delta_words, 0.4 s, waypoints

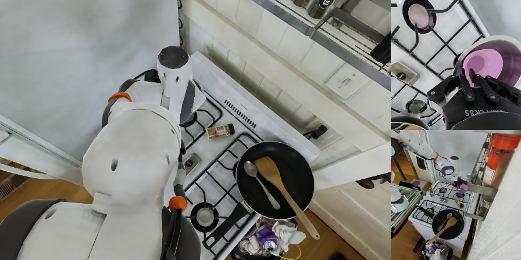R -44 784 399, 0 99 12, -3 -12 99, 17. Camera 879, 1 93 37, 100 -1 0

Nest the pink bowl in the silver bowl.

R right 4 up 33 near 2 close 1
